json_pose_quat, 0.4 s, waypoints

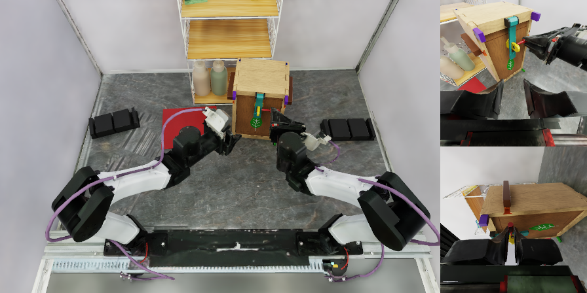R 361 -144 208, 99 -13 -8, -8 1 -100, 11. L 304 -7 193, 68 -73 -11, -73 -68 0, 45. Camera -189 12 955, 50 2 -87, 0 -100 -3
{"right": {"position": [0.361, -0.144, 0.208], "rotation": [0.447, -0.483, 0.555, -0.509], "gripper": 0.011}, "left": {"position": [0.304, -0.007, 0.193], "rotation": [0.267, 0.684, -0.296, 0.611], "gripper": 0.045}}

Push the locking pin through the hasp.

{"right": {"position": [0.361, -0.140, 0.206], "rotation": [0.443, -0.489, 0.555, -0.507], "gripper": 0.000}, "left": {"position": [0.304, -0.008, 0.192], "rotation": [0.265, 0.686, -0.296, 0.610], "gripper": 0.046}}
